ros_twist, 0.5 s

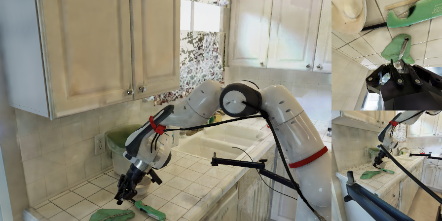R 701 187 79, 33 46 -82, -90 41 -13, 32. Camera -83 863 736, 60 -76 -25, -79 -62 0

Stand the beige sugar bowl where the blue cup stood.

twist: {linear: {x: 0.014, y: -0.239, z: 0.021}, angular: {x: -0.80, y: 0.02, z: -0.20}}
gripper: {position: 0.041}
